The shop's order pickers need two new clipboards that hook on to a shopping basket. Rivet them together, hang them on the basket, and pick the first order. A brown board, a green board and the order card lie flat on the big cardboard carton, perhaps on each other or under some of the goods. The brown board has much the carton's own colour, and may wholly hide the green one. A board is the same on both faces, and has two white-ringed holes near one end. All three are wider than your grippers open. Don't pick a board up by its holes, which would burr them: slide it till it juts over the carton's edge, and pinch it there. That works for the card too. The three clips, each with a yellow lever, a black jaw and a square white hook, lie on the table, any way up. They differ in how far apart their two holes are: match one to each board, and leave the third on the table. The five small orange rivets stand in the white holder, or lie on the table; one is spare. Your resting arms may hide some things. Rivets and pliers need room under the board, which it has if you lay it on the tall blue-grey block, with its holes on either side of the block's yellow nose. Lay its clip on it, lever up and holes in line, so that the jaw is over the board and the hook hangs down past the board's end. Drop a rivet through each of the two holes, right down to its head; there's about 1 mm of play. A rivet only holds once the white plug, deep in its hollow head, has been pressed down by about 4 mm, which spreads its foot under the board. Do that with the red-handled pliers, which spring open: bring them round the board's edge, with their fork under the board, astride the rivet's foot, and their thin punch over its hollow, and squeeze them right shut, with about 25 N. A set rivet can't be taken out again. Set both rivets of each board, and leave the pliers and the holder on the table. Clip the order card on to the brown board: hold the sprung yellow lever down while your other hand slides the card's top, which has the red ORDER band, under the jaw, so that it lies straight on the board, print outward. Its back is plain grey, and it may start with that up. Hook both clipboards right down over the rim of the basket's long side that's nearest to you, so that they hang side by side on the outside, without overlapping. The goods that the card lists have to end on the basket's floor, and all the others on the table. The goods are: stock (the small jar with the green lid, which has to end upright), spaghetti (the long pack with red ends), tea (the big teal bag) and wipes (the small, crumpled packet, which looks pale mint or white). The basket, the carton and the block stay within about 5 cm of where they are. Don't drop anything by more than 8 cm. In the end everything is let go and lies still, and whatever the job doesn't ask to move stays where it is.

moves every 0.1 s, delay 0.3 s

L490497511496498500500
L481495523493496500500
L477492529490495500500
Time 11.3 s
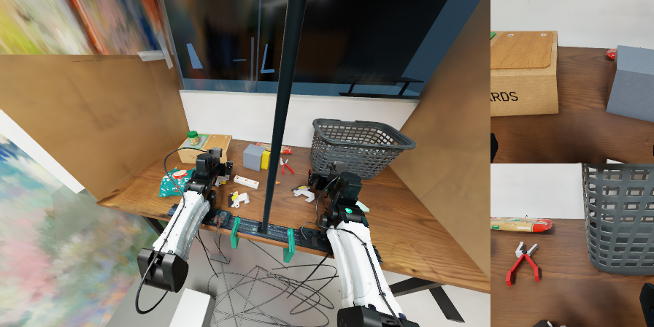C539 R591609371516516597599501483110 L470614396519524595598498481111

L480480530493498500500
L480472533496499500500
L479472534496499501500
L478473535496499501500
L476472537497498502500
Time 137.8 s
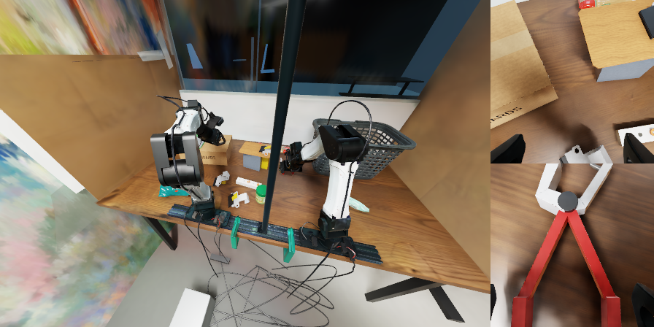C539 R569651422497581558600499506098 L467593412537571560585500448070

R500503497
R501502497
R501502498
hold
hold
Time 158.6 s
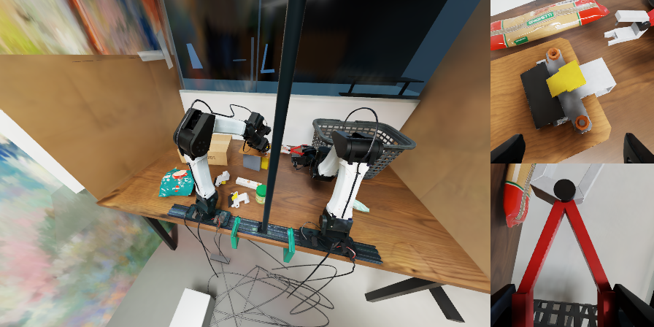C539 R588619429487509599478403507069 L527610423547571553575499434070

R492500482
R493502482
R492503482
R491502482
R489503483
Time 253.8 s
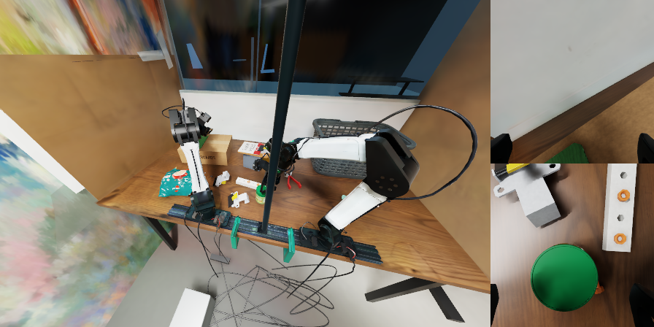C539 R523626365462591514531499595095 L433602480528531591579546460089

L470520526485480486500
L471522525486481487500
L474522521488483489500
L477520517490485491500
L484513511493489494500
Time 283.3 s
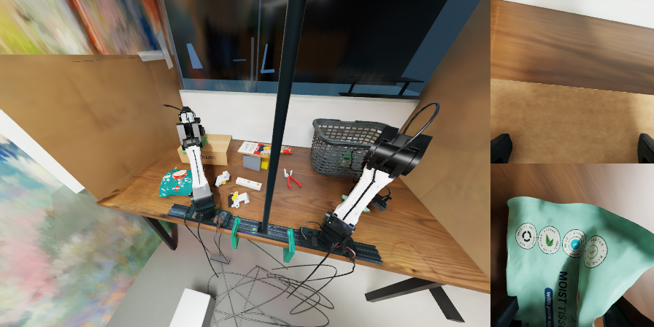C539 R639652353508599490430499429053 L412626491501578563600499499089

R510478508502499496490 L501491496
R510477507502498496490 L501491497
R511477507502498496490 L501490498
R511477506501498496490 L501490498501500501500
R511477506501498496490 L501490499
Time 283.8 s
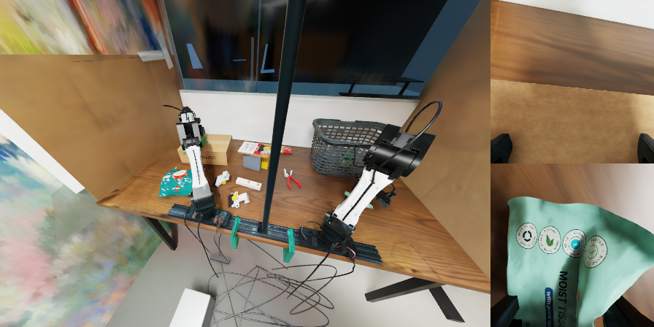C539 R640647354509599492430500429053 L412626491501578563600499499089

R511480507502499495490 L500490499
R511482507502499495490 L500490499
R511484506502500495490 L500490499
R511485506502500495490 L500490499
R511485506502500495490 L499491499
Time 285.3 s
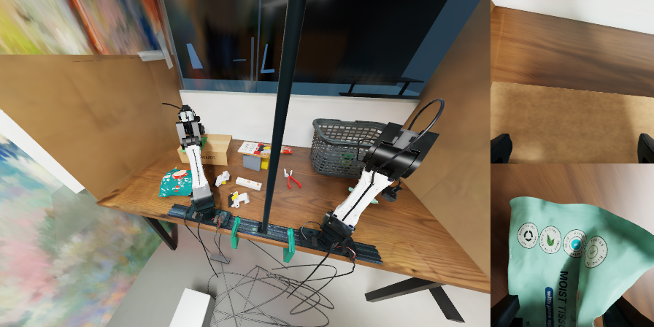C539 R643640355513599492431503428053 L412623491500577564600500500089

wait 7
R509489504502498497490 L500506499
R518477507503496494490 L501511496499500499500
R525468511504495492490 L502514493497500499500
R520477506502496494490 L502505494
R519478503501496494490 L502506496
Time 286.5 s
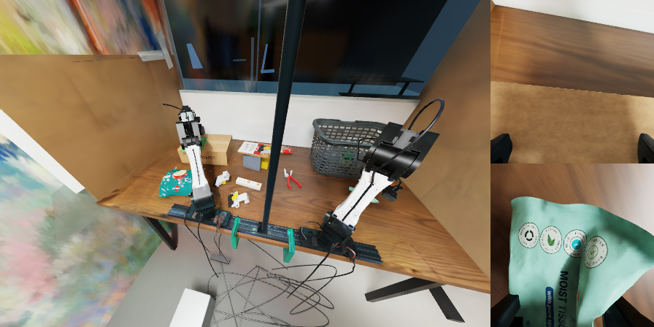C539 R644638356514599493432505427053 L412625491500577564600500500089

R519476501501495494490 L501508497
R525468504502495492490 L501510498499500499500
R520476502501496493490 L501510498
R518474501501496493490 L502511496
R518472499500495493490 L502512495
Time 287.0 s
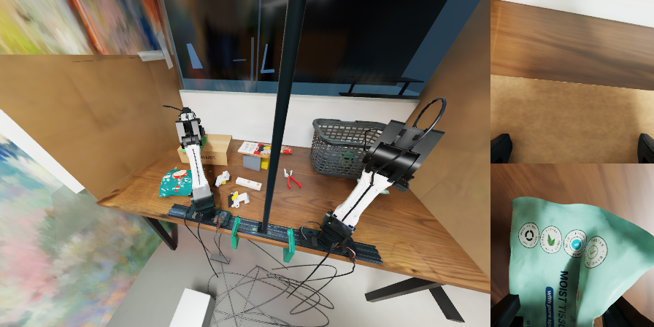C539 R652626360523597499436514424053 L412626490500577564600500500089

R523464501501495491490 L501513494
R518474500500496493490 L502513494497500498500
R516473499500496492490 L502513493497500498500
R516471498499496492490 L502513491497500498500
R520463498500495490490 L502513490496500498500
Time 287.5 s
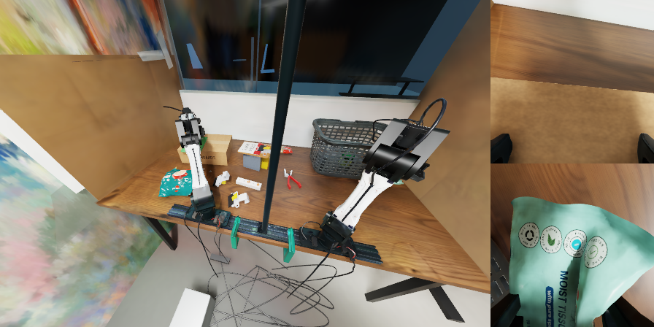C539 R660613362533594503442523421053 L412626491499575566600501500089

R520458498500494489490 L502513488496500498500
R518458497498493489490 L501513488496500498500
R515464497497493491490 L501513488496500498500
R510463499497492490490 L501513488496500498500
R506462500497490490490 L500513486496501497500
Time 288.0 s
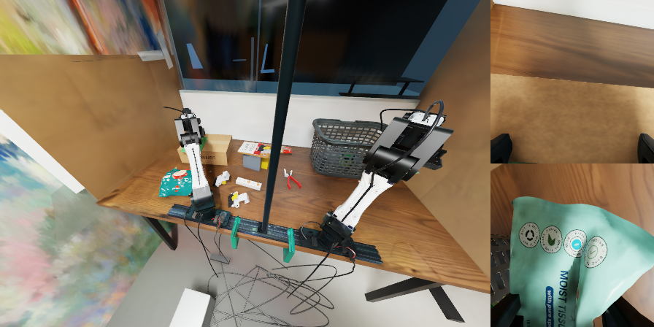C539 R666599363543590507450530419052 L412626489499575566600502499089

R503468500497491491490 L500513487496500497500
R497466507499489491490 L499513487496500497500
R492467513501487491490 L499513486496500497500
R491471516501487492490 L498513486496500497500
R487469521503486492490 L498513486496501497500
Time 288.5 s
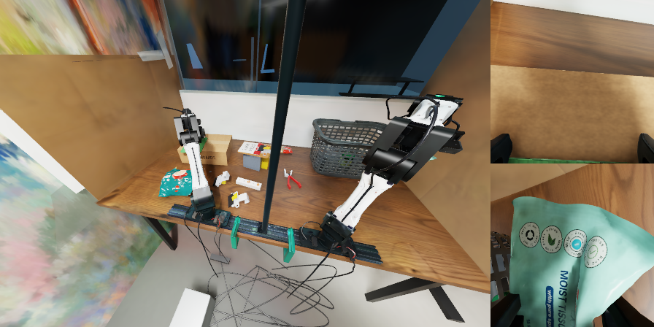C539 R669584363554584510462535414052 L413626487499575566600503498089

R485468524505485493490 L498513485496501497500
R485472524505486494490 L498513486496501496500
R483472527505484494490 L498513485496501496500
R481473531505483495490 L498514485497501497500
R484480528504485496490 L498514486496501497500
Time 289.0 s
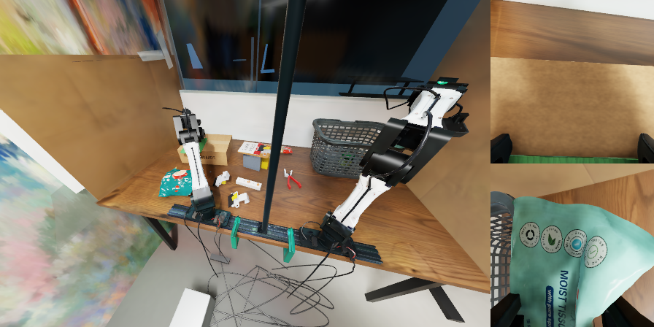C539 R665571368561576521479541411052 L413626485500575566600503497089

R484483533503482496490 L498514485496501497500
R483487538501479495490 L499514483496502496500
R487491533501482496490 L498514484496501496500
R488495538499480496490 L499514485496502496500
R489498543498478495490 L499514484496502497500
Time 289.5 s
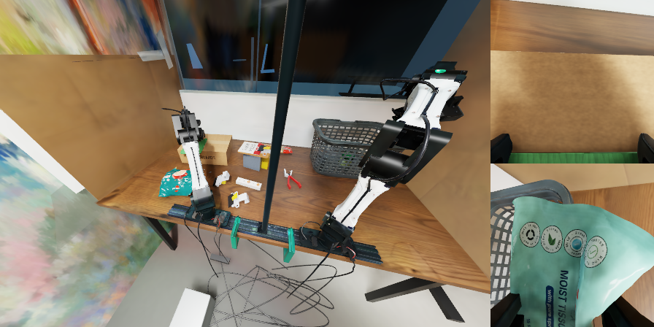C539 R659560377562570535498547412052 L414626482501575566600503495089

R491501538498481496490 L499514486496501497500
R489506540496480497490 L499515485496502497500
R487506544495478496490 L499515484496502496500
R488506539496481497490 L499515485495502496500
R486509540495479496490 L500514487496502496500
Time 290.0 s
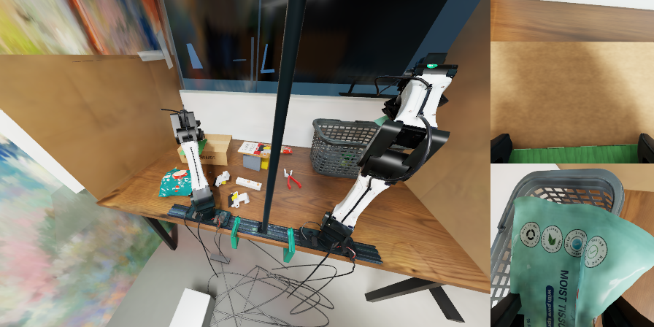C539 R654555388559565548521546414052 L414626479502575566600504492089

R485508544495478494490 L500514488496503497500
R488508538496482495490 L500514488496502497500
R488515540495481496490 L500514490496501496500
R487520542493479496490 L500514490496500496500
R489519538494482497490 L500514491496500496500
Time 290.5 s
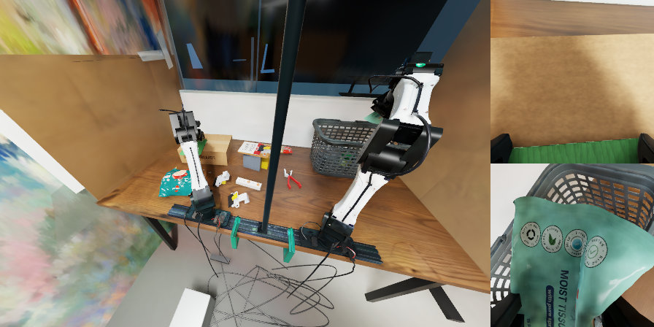C539 R649554400552564557542539418052 L414625478504574567599504489089

R488525540493481497490 L500514491496500496500
R488527542492481496490 L500514492496500496500
R489526540493482497490 L500514493496499497500
R489533539491481498490 L499512495497499498500
R489538536490481498490 L499512495496498499500
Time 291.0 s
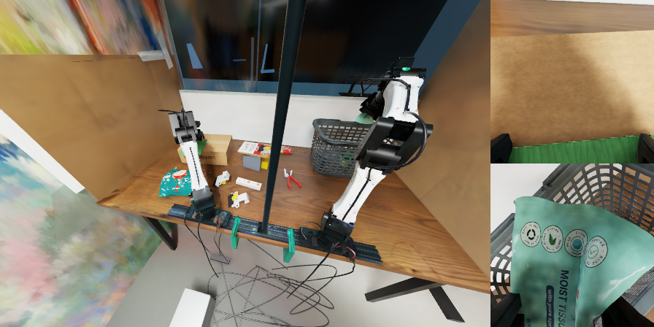C539 R645558411544566561559530425052 L414625477506574567599503487089

R488538533490483499490 L499512496496499499500
R488543531490484500490 L499512496496498499500
R490546530490486501490 L499512496497498499500
R491543527491488502490 L499512496497498499500
R492546528490489503490 L499512496496498499500
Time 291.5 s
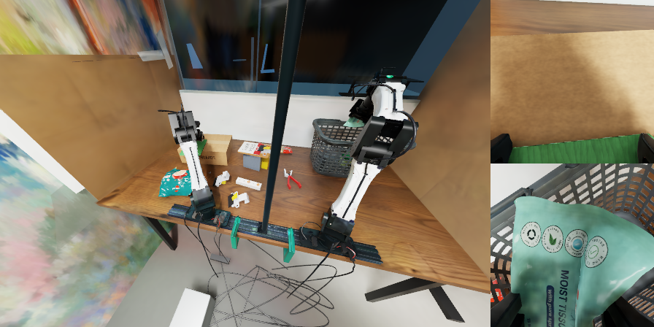C539 R642568422536571561573519434052 L414625477507574567599502487089

R491548527490489503490 L499512496496498499500
R492545525491490503490 L499512497497498499500
R491549519490490504490 L499512497496498499500
R491551516489491505490 L499512496496498499500
R491554513488491505490 L499512497497498499500
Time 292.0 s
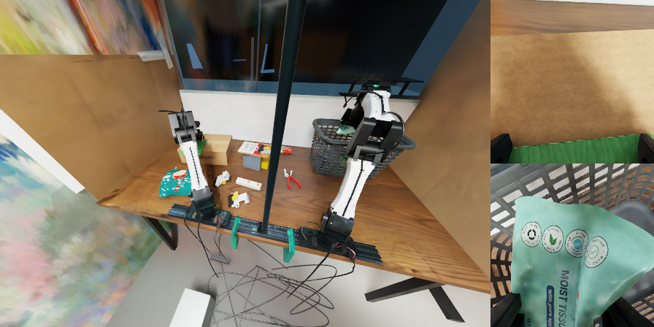C539 R641582430529579555580512441052 L414625477507574567599503487089

R491557511488492506490 L499512497496498499500
R491559508487492506490 L499512496496498499500
R491559505486493507490 L499512497496498499500
R491549504489494506490 L499512497496498499500
R491549505490494506490 L499512497496498499500
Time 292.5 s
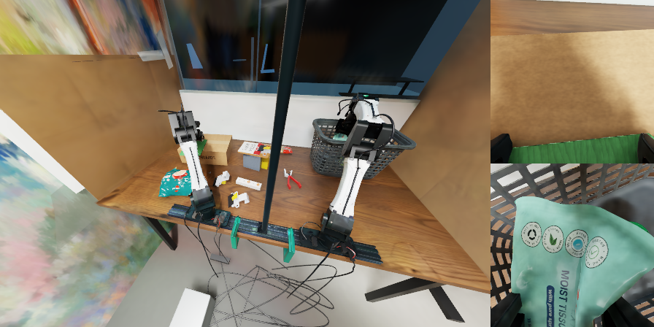C539 R640598433523586544583506445052 L414625477507574567599503487089

R491549504490494506490 L499512497496498499500
R490559502487494507490 L499512497497498499500
R491552503489494506490 L499512497496498499500
R490550499489494506490 L499512496496498499500
R489545496489494506490 L499512497496498499500
